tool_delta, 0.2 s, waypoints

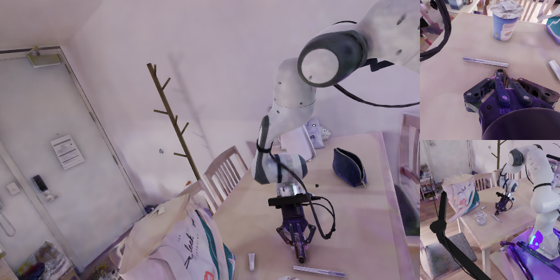R 82 607 581, -25 71 -67, -94 0 34, 15. Camera 624, -9 23 97, 93 36 0

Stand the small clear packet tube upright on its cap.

R499499500500501500499
